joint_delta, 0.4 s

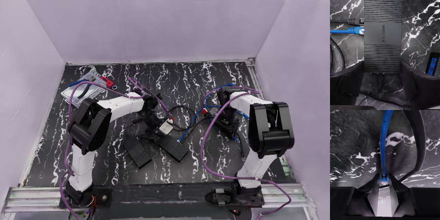R joints 4 105 64 -55 5 -45, 264 -328 13, -11 -10 -99, 76 -65 -2, 18. L joints -37 121 86 -58 47 94, 245 -6 28, -48 -56 -67, -77 64 1, 65. Camera -117 -14 843, 53 -1 -84, -2 -100 0

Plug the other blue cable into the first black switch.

R500500500503500499498 L498503503501485496475
